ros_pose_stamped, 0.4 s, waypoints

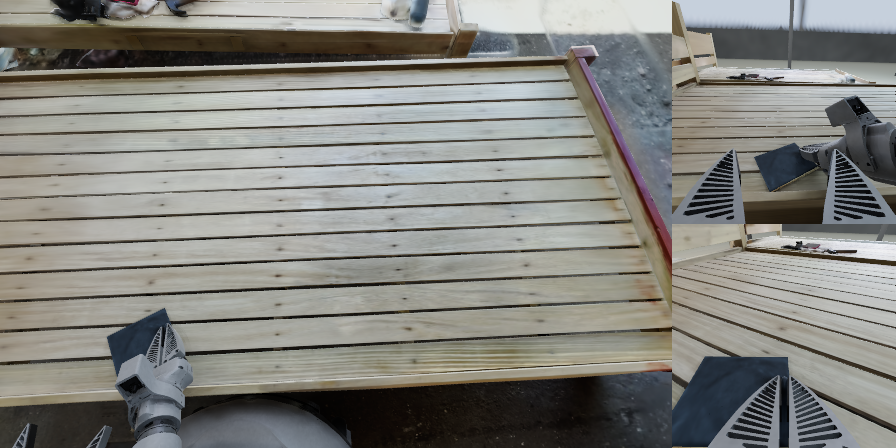R 508 176 20, 69 37 -63, 48 -88 0, 8. L 341 243 161, 93 -3 -36, -3 -100 2, 119. Camera 477 -211 790, 36 -1 -93, -1 -100 1
right_pose: {position: {x: 0.5075, y: 0.1758, z: 0.0200}, orientation: {x: -0.874, y: -0.223, z: -0.419, w: 0.106}}
right_gripper: {position: 0.0080}
left_pose: {position: {x: 0.3415, y: 0.2435, z: 0.1609}, orientation: {x: 0.825, y: -0.004, z: 0.565, w: 0.017}}
left_gripper: {position: 0.1188}

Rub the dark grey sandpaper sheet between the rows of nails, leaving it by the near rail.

right_pose: {position: {x: 0.5076, y: 0.1750, z: 0.0324}, orientation: {x: -0.869, y: -0.223, z: -0.429, w: 0.109}}
right_gripper: {position: 0.0743}
